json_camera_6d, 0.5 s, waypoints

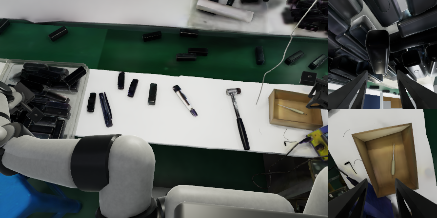R 534 -28 821, -18 35 92, 42 -82 39, 44. L -552 -26 870, -38 14 91, -60 71 -36, 47. Camera 878, 0 -45 -90
{"right": {"position": [0.534, -0.028, 0.821], "rotation": [-0.889, -0.458, 0.000, 0.421, -0.817, 0.394], "gripper": 0.044}, "left": {"position": [-0.552, -0.026, 0.870], "rotation": [0.702, 0.688, 0.184, -0.602, 0.712, -0.361], "gripper": 0.047}}

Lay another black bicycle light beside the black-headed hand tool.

{"right": {"position": [0.534, -0.028, 0.821], "rotation": [-0.889, -0.457, 0.001, 0.421, -0.818, 0.393], "gripper": 0.045}, "left": {"position": [-0.548, -0.015, 0.905], "rotation": [0.704, 0.686, 0.183, -0.602, 0.713, -0.359], "gripper": 0.049}}
